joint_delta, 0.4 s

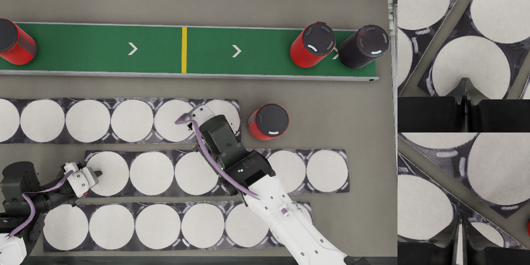R joints 33 109 73 -31 -1 -7, 338 -86 33, 30 23 -93, 63 -77 1, 5. L joints 1 85 26 7 46 45, 283 207 21, 43 -72 -55, -86 -51 0, 0. Camera 303 -12 878, 10 -3 -99, 1 -100 3

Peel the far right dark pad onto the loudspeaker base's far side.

R502496487527484477499 L496508499497479496500
